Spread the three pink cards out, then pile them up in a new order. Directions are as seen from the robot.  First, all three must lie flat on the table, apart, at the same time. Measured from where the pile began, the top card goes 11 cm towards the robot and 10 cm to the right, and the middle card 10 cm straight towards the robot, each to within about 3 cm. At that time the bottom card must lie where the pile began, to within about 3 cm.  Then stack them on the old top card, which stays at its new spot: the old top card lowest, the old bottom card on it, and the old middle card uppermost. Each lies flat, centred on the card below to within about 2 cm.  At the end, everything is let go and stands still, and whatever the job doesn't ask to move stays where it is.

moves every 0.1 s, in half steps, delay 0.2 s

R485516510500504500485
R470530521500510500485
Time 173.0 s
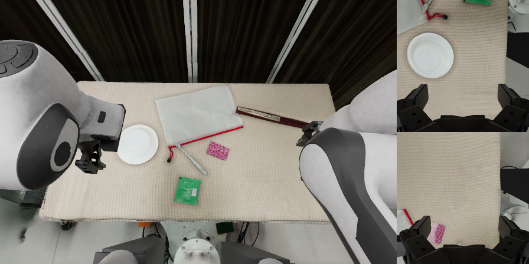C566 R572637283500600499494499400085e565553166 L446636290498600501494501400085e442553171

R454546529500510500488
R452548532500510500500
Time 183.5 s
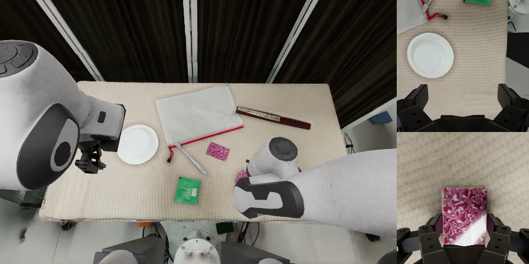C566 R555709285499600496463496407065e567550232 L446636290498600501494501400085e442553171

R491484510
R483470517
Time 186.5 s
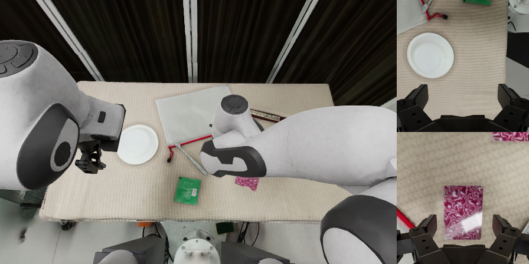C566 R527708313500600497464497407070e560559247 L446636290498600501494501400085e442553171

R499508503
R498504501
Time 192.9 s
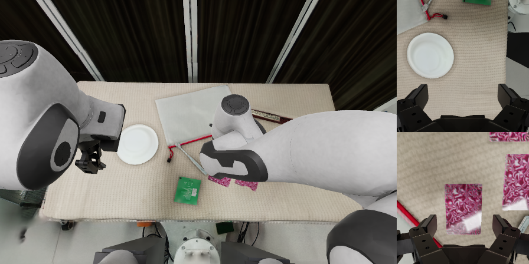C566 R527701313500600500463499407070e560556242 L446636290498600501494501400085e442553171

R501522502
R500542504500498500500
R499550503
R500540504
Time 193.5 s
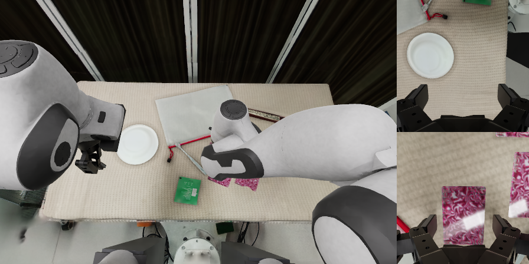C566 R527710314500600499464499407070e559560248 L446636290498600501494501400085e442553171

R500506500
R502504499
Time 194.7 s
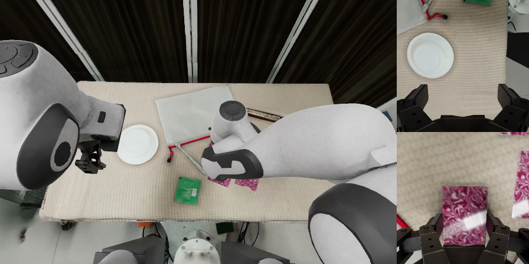C566 R527709314500600500465500406054e559559247 L446636290498600501494501400085e442553171

R547476451
R540486456
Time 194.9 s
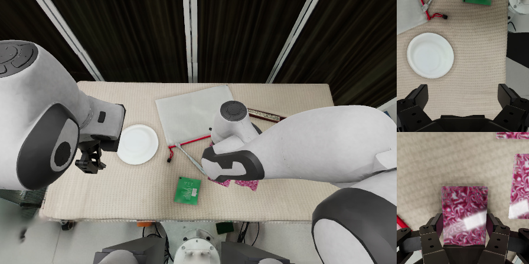C566 R530707311500600500464500407054e560557244 L446636290498600501494501400085e442553171

R530496462
R526496473
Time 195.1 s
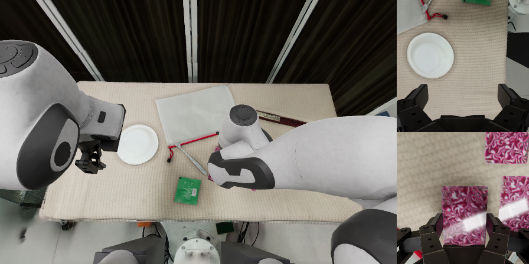C566 R535705306500600500465500407054e562554240 L446636290498600501494501400085e442553171

R513494484
R510496487
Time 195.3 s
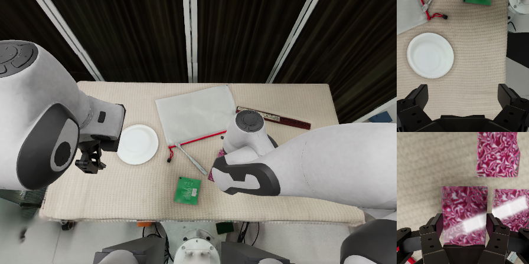C566 R538705303500600500465500407054e562553237 L446636290498600501494501400085e442553171

R510498487
R515498483
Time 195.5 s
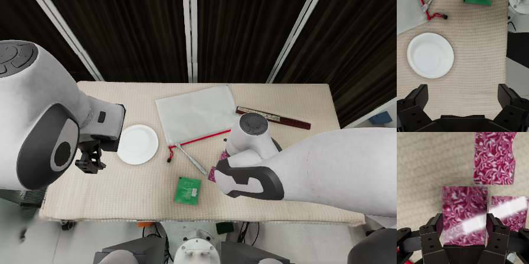C566 R538704302500600500465500406054e563552236 L446636290498600501494501400085e442553171

R512498487
R508498488
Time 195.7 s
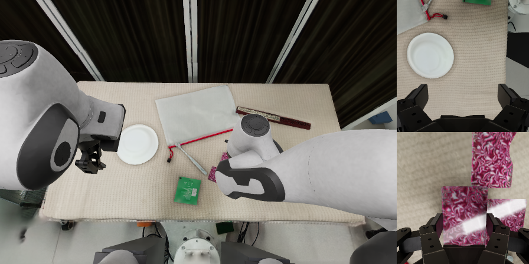C566 R540704301500600500464500407054e563552235 L446636290498600501494501400085e442553171

R509498490
R511498489
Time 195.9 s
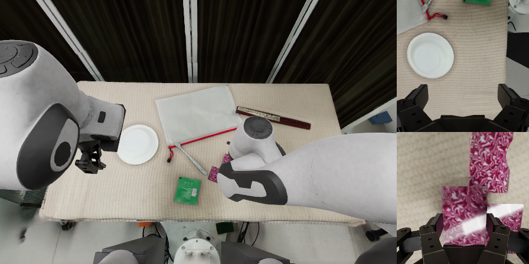C566 R541704299500600500465500406054e563551234 L446636290498600501494501400085e442553171

R509498490
R504498494
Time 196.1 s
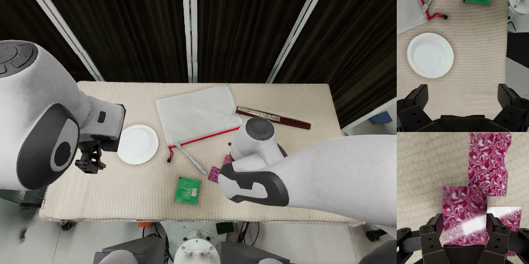C566 R542704298500600500465500406054e563551234 L446636290498600501494501400085e442553171

hold
hold
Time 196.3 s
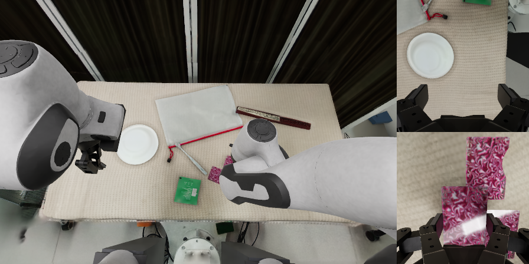C566 R543704298500600500465500406054e563551233 L446636290498600501494501400085e442553171

hold
hold
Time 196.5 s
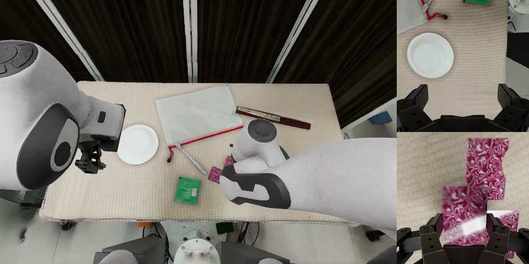C566 R543704298500600500464500407054e563551233 L446636290498600501494501400085e442553171

R516498481
R535498462
R550504448
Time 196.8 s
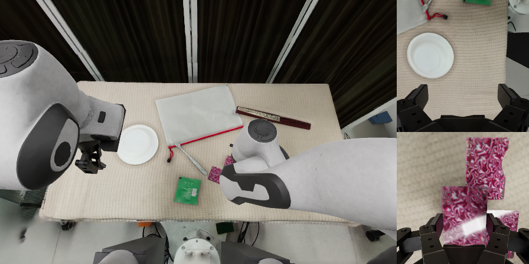C566 R544704297500600500465500407054e564550232 L446636290498600501494501400085e442553171

R551510450500502500490
R535512464
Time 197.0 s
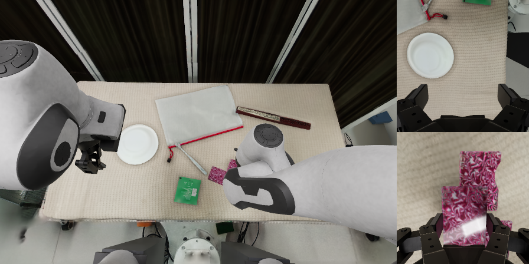C566 R549704291500600500464500407054e564549229 L446636290498600501494501400085e442553171

R522520480
R513528488
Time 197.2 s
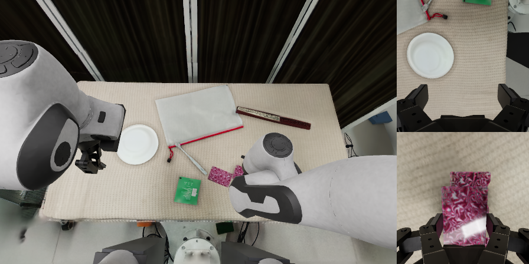C566 R553705287500600499464499407054e565549228 L446636290498600501494501400085e442553171

R507526491
R504514499
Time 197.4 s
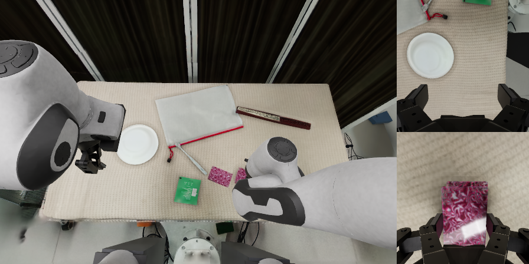C566 R555708285500600499464500407054e566550230 L446636290498600501494501400085e442553171

R497500503502500499516
R498500501500500500516
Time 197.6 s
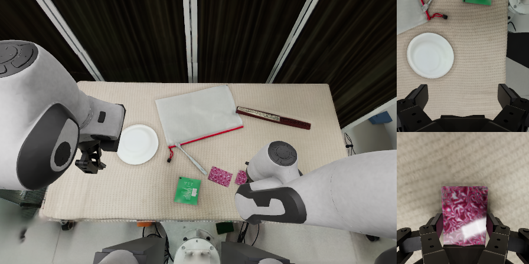C566 R555709285500600500464500407054e567550232 L446636290498600501494501400085e442553171

R500502500500500500516
R501500502500500500507
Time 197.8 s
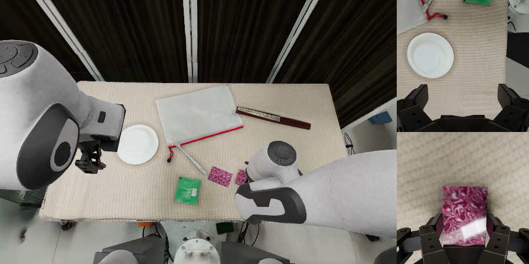C566 R555709285500600500464500407063e566550232 L446636290498600501494501400085e442553171

R490484502
R482468503
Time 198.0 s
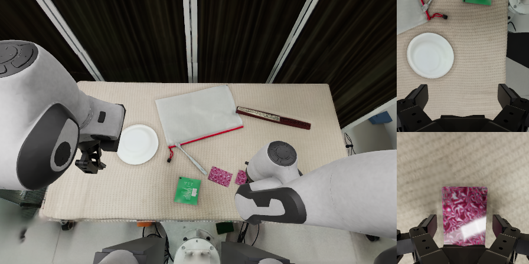C566 R555709285500600500464500407070e566550232 L446636290498600501494501400085e442553171

R457462504
R439470505
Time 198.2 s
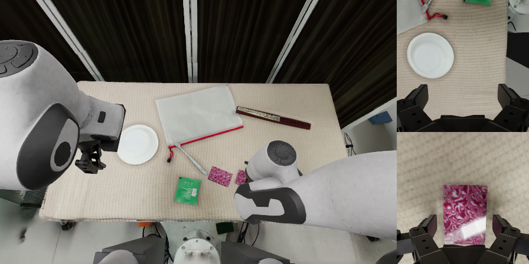C566 R553707286500600500464500407070e565549229 L446636290498600501494501400085e442553171

R444486505
R451492507
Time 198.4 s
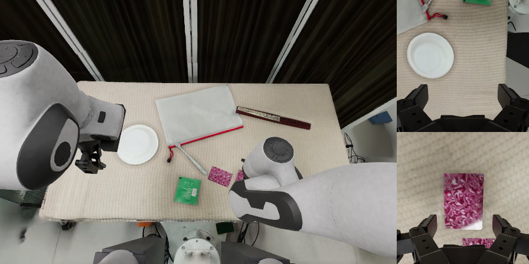C566 R547703286500600500464500407070e564548225 L446636290498600501494501400085e442553171

R458496508
R453498506
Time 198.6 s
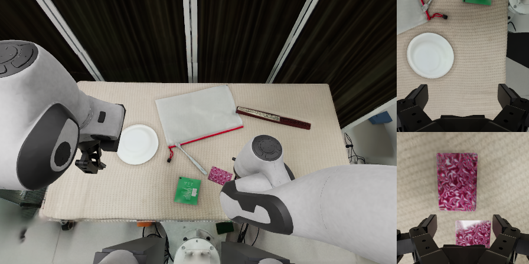C566 R543702287500600500464500407070e562548224 L446636290498600501494501400085e442553171

R461500505
R480500504
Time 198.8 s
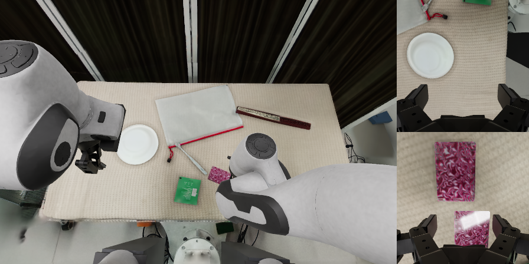C566 R537702287500600500464500407070e561548225 L446636290498600501494501400085e442553171

R482500503
R481500501
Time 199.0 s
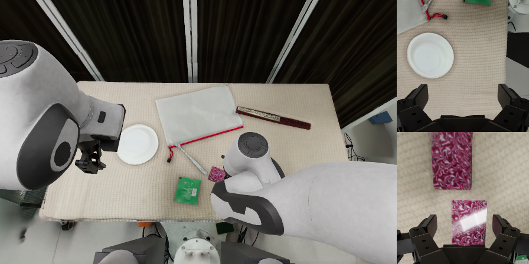C566 R535702288500600500464500407070e561548226 L446636290498600501494501400085e442553171

R479500502
R484500502
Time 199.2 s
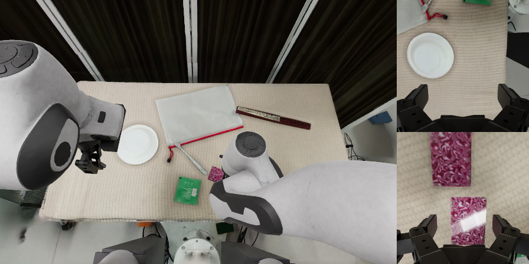C566 R533701288500600500464500407070e560549226 L446636290498600501494501400085e442553171

R486502503
R486502503
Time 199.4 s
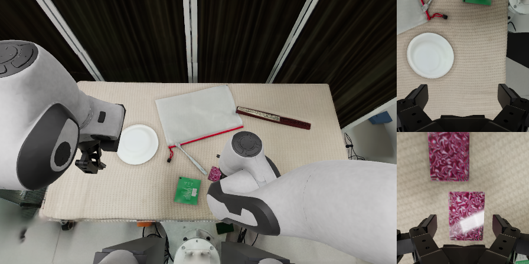C566 R531701288500600500464500407070e560549226 L446636290498600501494501400085e442553171

R486502501
R490500502
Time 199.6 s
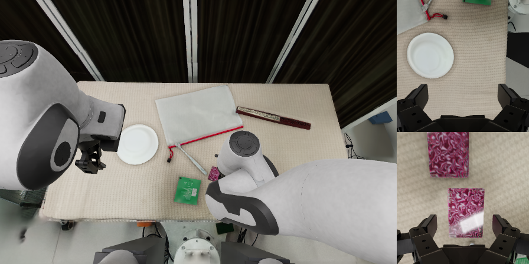C566 R530701289500600500464500407070e560549227 L446636290498600501494501400085e442553171

R496500500
hold
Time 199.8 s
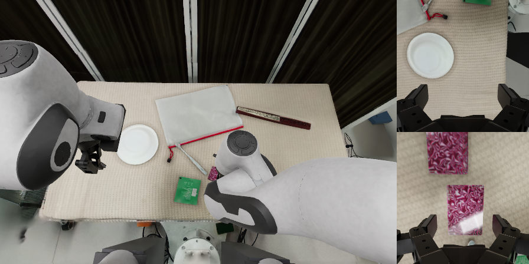C566 R529701289500600500464500407070e560549227 L446636290498600501494501400085e442553171

hold
R500520500
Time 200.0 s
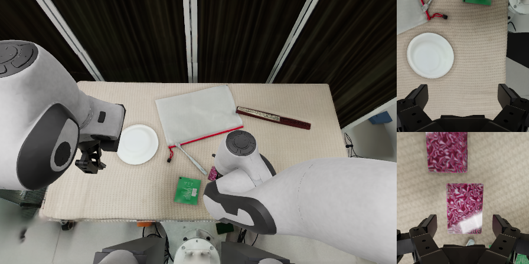C566 R529701289500600500464500407070e559549227 L446636290498600501494501400085e442553171

R502540499500498500500
R501550502
R500540504
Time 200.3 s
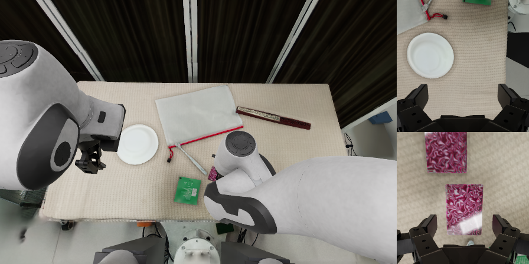C566 R529705288500600500465500406070e560551231 L446636290498600501494501400085e442553171

R498518505
R496510501
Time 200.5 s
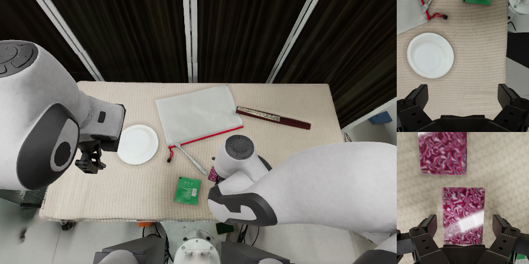C566 R529710288499600500465499406070e559553236 L446636290498600501494501400085e442553171

R500506500
R501504502
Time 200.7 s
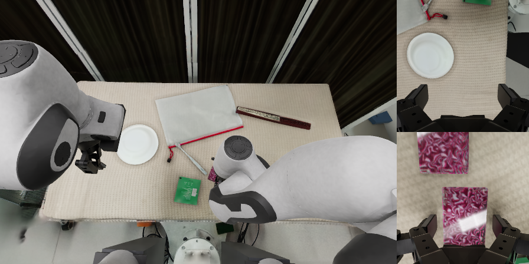C566 R529710288500600500465500406070e559553238 L446636290498600501494501400085e442553171

R501500502500500500481
R499498503500500500481
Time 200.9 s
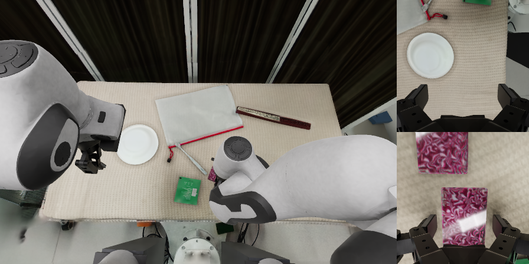C566 R529711288500600500465500406070e559554238 L446636290498600501494501400085e442553171

R500496500499500498484
R499494498499500498494
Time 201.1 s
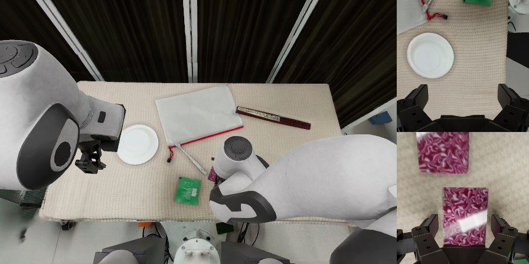C566 R529711289500600500464500407057e559554238 L446636290498600501494501400085e442553171

R499494498
R500492500
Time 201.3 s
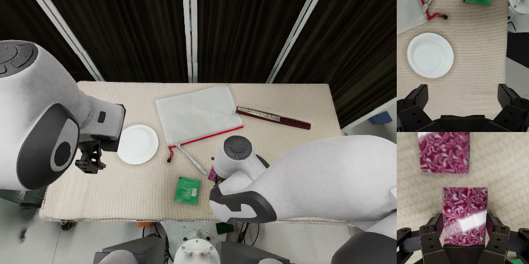C566 R529710289500600500465500406054e559553237 L446636290498600501494501400085e442553171

R500490500
R500490500
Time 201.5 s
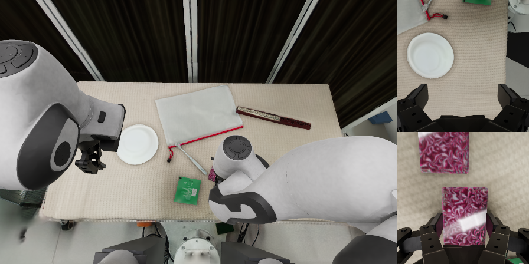C566 R529710289500600500465500406054e559553237 L446636290498600501494501400085e442553171

R516480498
R530470494
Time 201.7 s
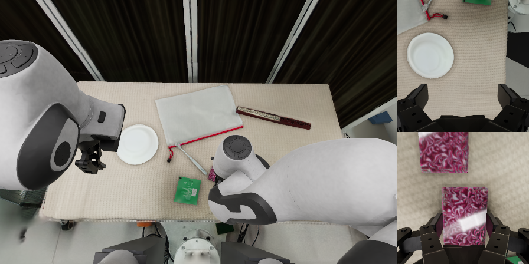C566 R529709289501600500465500407054e559552236 L446636290498600501494501400085e442553171

R533472496
R522486496
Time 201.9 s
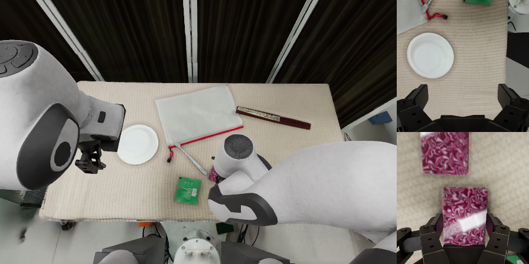C566 R532706288500600500464500407054e560551232 L446636290498600501494501400085e442553171

R511500496
R514500499
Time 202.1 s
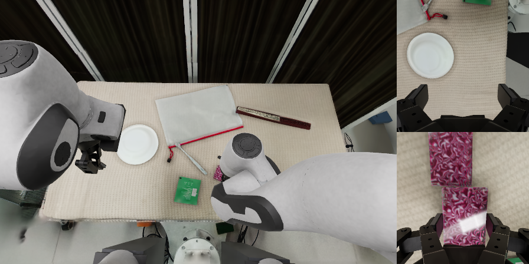C566 R534704288501600500465500406054e561550229 L446636290498600501494501400085e442553171

R515496500
R514494499
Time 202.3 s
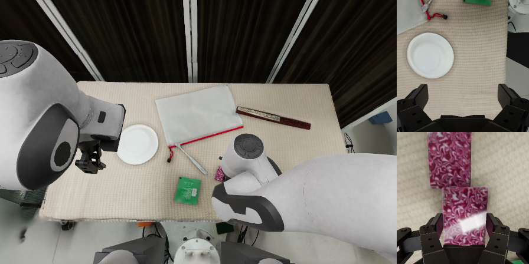C566 R535705288501600500465500407054e561550229 L446636290498600501494501400085e442553171

R511494500
R506496500
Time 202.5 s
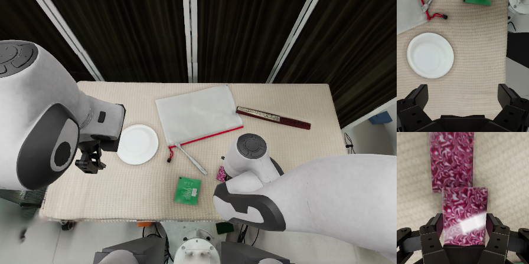C566 R537704287501600500465500407054e561549228 L446636290498600501494501400085e442553171

hold
hold
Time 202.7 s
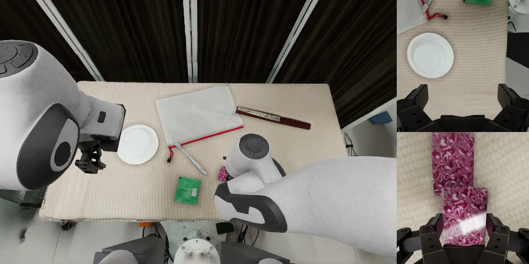C566 R538704288500600500465500407054e562549228 L446636290498600501494501400085e442553171

hold
hold
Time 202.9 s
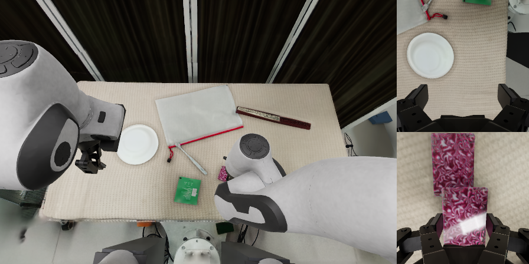C566 R538704287500600500464500407054e562549228 L446636290498600501494501400085e442553171

hold
hold
hold
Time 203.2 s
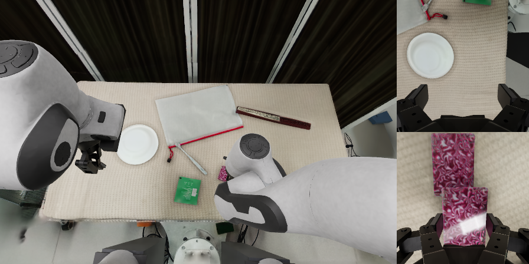C566 R538704287500600500465500407054e562549227 L446636290498600501494501400085e442553171

R525500497
R549498493
R571504493
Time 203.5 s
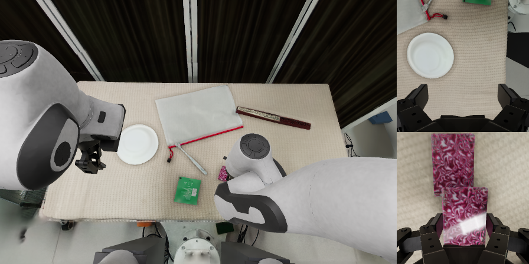C566 R539704287500600500465500406054e562549227 L446636290498600501494501400085e442553171

R571510493501502502500
R549512493
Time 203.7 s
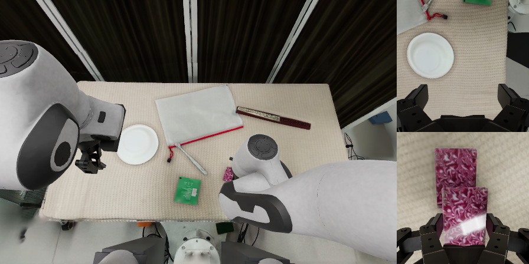C566 R546703286501600500464500407054e563548226 L446636290498600501494501400085e442553171

R531520496
R517528500
